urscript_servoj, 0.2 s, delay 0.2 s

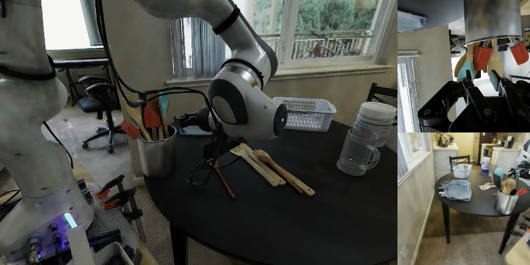R joints -41 14 3 -131 49 83 -148, 387 -39 225, -1 96 -28, -100 1 8, 39. Camera -2 -561 503, 59 67 -46, 74 -67 -2
servoj([-0.7096, 0.2522, 0.0452, -2.2784, 0.8510, 1.4492, -2.5761])
rq_move(142)

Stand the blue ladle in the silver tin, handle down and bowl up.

halt
